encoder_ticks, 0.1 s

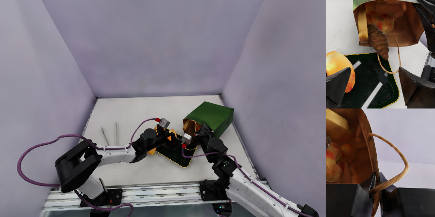R joints 32 39 15 15 23 -87, 288 -240 222, 98 16 -13, 13 1 99, 8. L joints -54 94 42 40 4 -23, 257 -85 154, 52 -83 -22, -72 -56 41, 86. Camera -93 -3 819, 65 -3 -76, -4 -100 0
2411,2490,2224,2222,2307,1061,8,1437,3119,2522,2504,2095,1782,86

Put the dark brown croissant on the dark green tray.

2361,2479,2257,2213,2227,1104,0,1418,3149,2575,2454,2044,1761,86
